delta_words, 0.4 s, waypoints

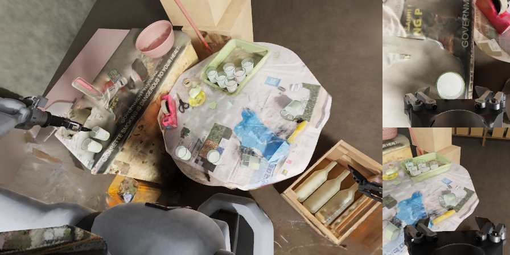R 265 561 103, -15 58 80, 98 0 18, 90. L -812 543 375, 6 98 19, 88 3 -47, 89. Camera 868, -33 84 42, 93 37 0

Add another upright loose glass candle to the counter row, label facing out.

L right 154 down 89 away 23 tipaway 1 cw 27 tipleft 5 open 1
